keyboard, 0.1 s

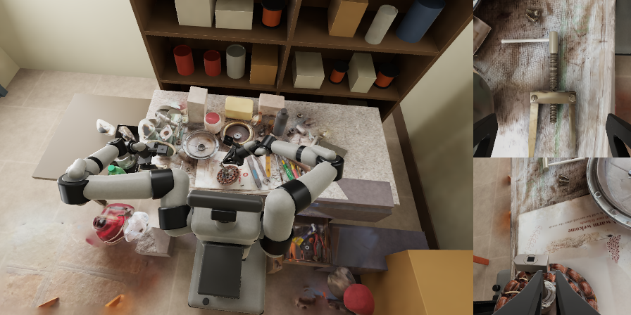R -38 1060 558, -77 63 -11, 14 33 93, 10. L -347 1056 549, 37 93 -1, -7 2 -100, 82. Camera 1178, 1 88 48, 100 -2 0

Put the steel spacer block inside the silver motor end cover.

R> a1 s2 i1 l2 z38
